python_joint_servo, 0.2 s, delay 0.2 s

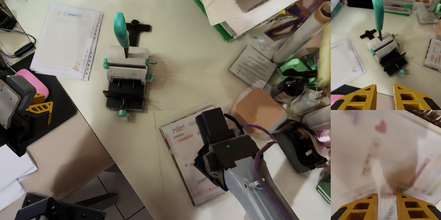R joints 30 92 51 -53 0 60, 207 -107 29, -5 -2 -100, -49 -87 4, 16. L joints 35 53 58 -62 46 47, 234 250 254, 73 -37 -58, -45 -89 1, 13. Camera 156 4 758, 23 5 -97, 23 -97 0
right.servo_j([0.528, 1.602, 0.898, -0.918, 0.000, 1.044])
right.gripper.move(0.016)
left.servo_j([0.619, 0.930, 1.021, -1.084, 0.809, 0.822])
left.gripper.move(0.013)

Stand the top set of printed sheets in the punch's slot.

right.servo_j([0.527, 1.614, 0.885, -0.855, 0.001, 1.043])
right.gripper.move(0.015)
